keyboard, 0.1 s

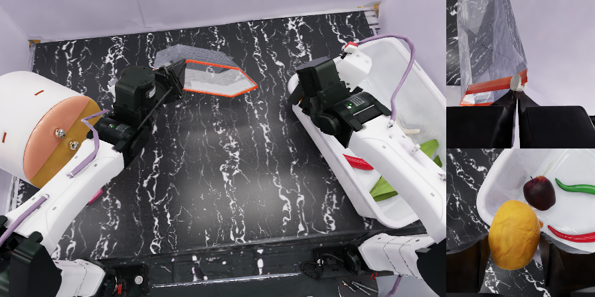R 212 656 367, 25 68 69, 86 16 -48, 66. L -107 585 419, 14 39 91, -32 -85 42, 1. Camera 825, -1 94 35, 100 1 0

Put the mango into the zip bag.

R> a26 r4 s6 q3 x39 L> x1
